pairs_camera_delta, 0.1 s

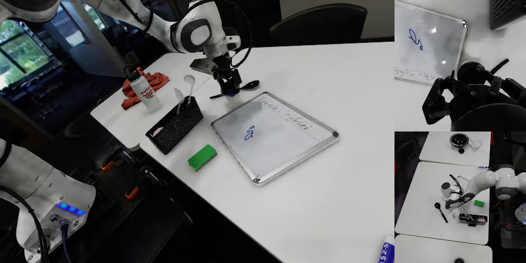R 139 -171 804, 38 71 60, -50 -39 77, 88. Camera 508, -39 -69 -61

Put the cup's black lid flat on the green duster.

position x=-1 y=-3 z=+2 rotation rx=+1.0 ry=+0.0 rz=-0.4 grip=-1
